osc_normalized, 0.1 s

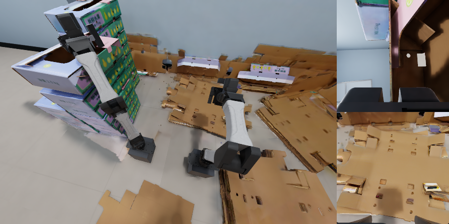R 333 -222 405, 73 -1 -69, -1 -100 -1, 73. L 246 603 712, 45 86 -22, -8 -20 -98, 1. Camera -177 -25 959, 55 13 -83, 24 -97 0

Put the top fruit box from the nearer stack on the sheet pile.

[0.004, -0.014, -0.005, -0.001, 0.003, 0.003, -0.96, 0.015, -0.132, 0.022, 0.022, 0.005, 0.005, 1.00]
